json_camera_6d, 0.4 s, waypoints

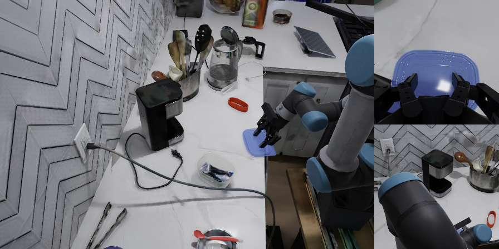R 312 65 1270, -48 68 55, -20 -70 69, 60. Camera 976, -1 -70 -71
{"arm": {"position": [0.312, 0.065, 1.270], "rotation": [-0.854, -0.221, -0.471, -0.198, -0.700, 0.686], "gripper": 0.060}}

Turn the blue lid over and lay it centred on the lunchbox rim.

{"arm": {"position": [0.323, 0.050, 1.257], "rotation": [-0.853, -0.249, -0.459, -0.178, -0.687, 0.704], "gripper": 0.060}}
